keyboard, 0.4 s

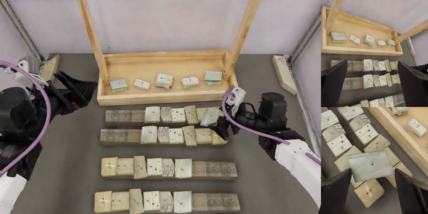R 181 719 384, -73 41 55, 58 -7 81, 72. L -216 539 377, 30 20 93, 81 -57 -14, 88. Camera 875, -1 86 51, 100 1 0

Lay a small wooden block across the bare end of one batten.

R> a8 f12 s40 k2 q10 x41
